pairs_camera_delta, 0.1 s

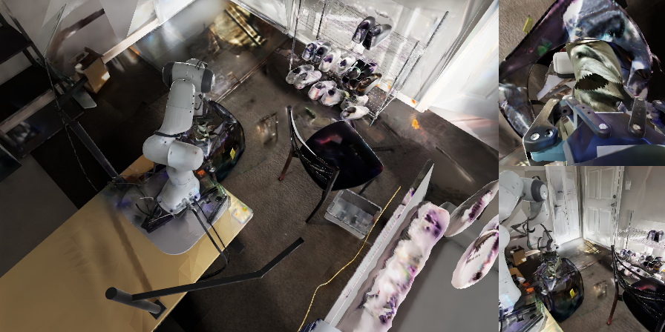R -316 -271 2024, -10 45 89, -98 13 -17, 75. Camera 1504, 1 -48 -88

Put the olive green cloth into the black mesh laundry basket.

position x=-5 y=+21 z=+55 rotation rx=+1.2 ry=+0.7 rz=-1.0 grip=-38
